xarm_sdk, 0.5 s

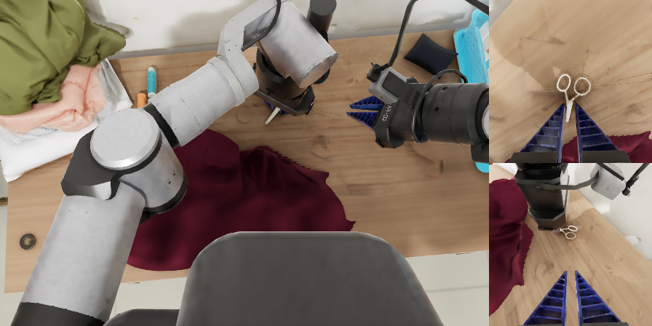R 416 -166 73, 31 69 -66, 91 -42 0, 14. L 444 -35 13, 6 -1 -100, -50 -87 -3, 19. Camera 119 1 862, 25 3 -97, 0 -100 -3
right.set_servo_cartesian([416.3, -165.7, 73.0, -179.6, -48.9, 65.1])
right.set_gripper_position(118)
left.set_servo_cartesian([443.9, -34.8, 12.7, -178.5, -3.2, -29.9])
left.set_gripper_position(155)

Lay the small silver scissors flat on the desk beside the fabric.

right.set_servo_cartesian([416.3, -165.7, 73.0, -179.5, -48.8, 65.0])
right.set_gripper_position(132)
left.set_servo_cartesian([443.6, -34.3, 49.9, -178.7, -3.2, -29.9])
left.set_gripper_position(152)
